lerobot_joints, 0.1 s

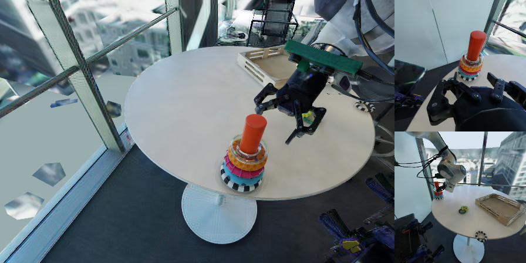R joints 7 18 -2 -126 61 115 39, 483 231 113, -18 78 -60, 97 25 3, 88. Camera 291 530 438, 61 -34 -71, -49 -87 0
{"j1.pos": 7.4, "j2.pos": 18.3, "j3.pos": -1.6, "j4.pos": -125.6, "j5.pos": 61.5, "j6.pos": 114.8, "j7.pos": 38.9, "grip.pos": 100}

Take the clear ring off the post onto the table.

{"j1.pos": 7.5, "j2.pos": 19.5, "j3.pos": -1.1, "j4.pos": -124.4, "j5.pos": 63.5, "j6.pos": 114.2, "j7.pos": 41.1, "grip.pos": 100}
